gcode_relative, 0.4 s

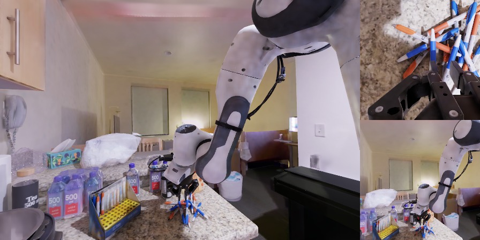R 534 -104 82, 33 -27 -90, -59 -81 3, 23. Camera 113 326 417, 70 -71 1, -71 -70 -2

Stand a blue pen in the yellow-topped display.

G91 G1 X1.6 Y-0.6 Z-6.5 A1.4 B0.8 C1.1 S23.1
